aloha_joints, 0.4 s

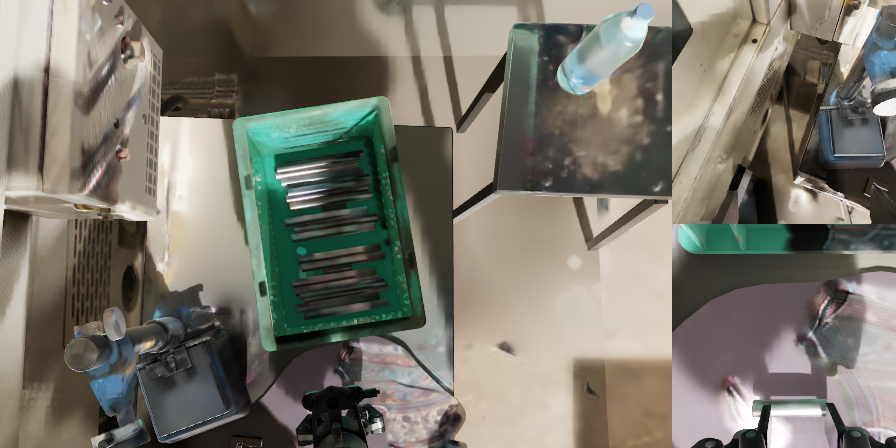R joints -45 -94 -143 -27 80 55, 389 -164 25, 20 -4 -98, -18 -98 0, 40. L joints -77 -53 -113 -77 84 12, 363 225 427, 47 0 -88, 0 -100 0, 88. Camera 572 -242 1020, 11 -2 -99, -34 -94 -2
[-1.336, -0.924, -1.967, -1.345, 1.460, 0.204, 1.00, -0.780, -1.634, -2.494, -0.465, 1.403, 0.962, 0.46]

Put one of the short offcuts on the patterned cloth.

[-1.336, -0.924, -1.967, -1.345, 1.460, 0.204, 1.00, -0.781, -1.645, -2.498, -0.451, 1.403, 0.962, 0.78]
